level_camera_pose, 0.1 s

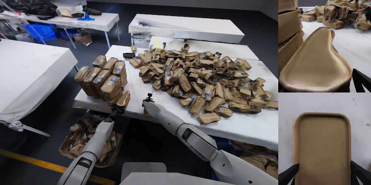R 96 881 502, 11 87 48, 97 0 -23, 68. L -176 853 483, 40 12 91, 91 0 -40, 89. Base. Camera 926, 0 80 60, 100 0 0
R524720376511587548597500477068 L456713371540512591591500460089 B500500500

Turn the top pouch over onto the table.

R524720377511586549597500477084 L457713371541513591591501459048
